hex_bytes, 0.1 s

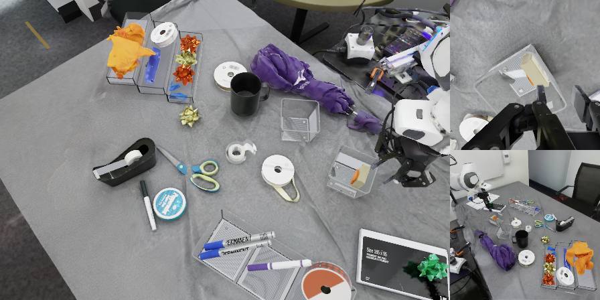R 356 661 286, -14 99 -1, 47 6 -88, 35. Camera 777, 0 89 46, 100 0 0

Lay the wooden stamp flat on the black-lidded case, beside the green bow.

7FB8067FA8167D88E38B6
